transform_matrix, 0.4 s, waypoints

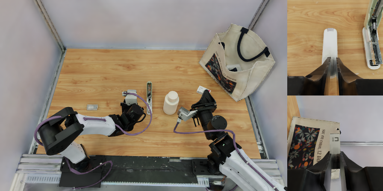R 269 -245 235, 97 22 -1, 1 0 100, 15. L 281 87 74, 89 -3 -45, -3 -100 1, 9. Camera -174 10 970, 50 2 -86, 2 -100 -1
right matrix: -0.224 0.006 0.975 0.269 0.975 -0.002 0.224 -0.245 0.004 1.000 -0.005 0.235; gripper: 0.015
left matrix: 0.448 -0.029 0.894 0.281 -0.001 -0.999 -0.032 0.087 0.894 0.013 -0.447 0.074; gripper: 0.009

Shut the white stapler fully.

right matrix: -0.222 0.009 0.975 0.269 0.975 0.003 0.222 -0.245 -0.001 1.000 -0.009 0.234; gripper: 0.012
left matrix: 0.447 -0.008 0.895 0.276 -0.010 -1.000 -0.004 0.094 0.895 -0.008 -0.447 0.064; gripper: 0.008
